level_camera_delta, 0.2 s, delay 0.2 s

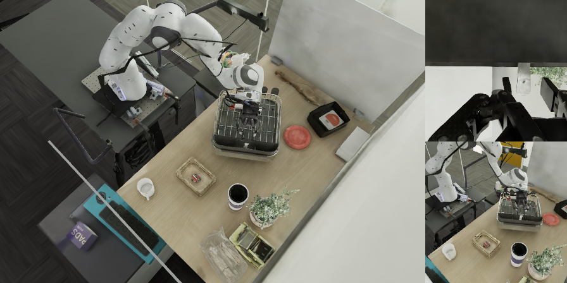R 162 1298 659, -14 29 -95, 99 1 -15, 40. Camera 1687, 0 90 45, 100 -1 0

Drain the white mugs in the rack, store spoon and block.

R488473524503506496499
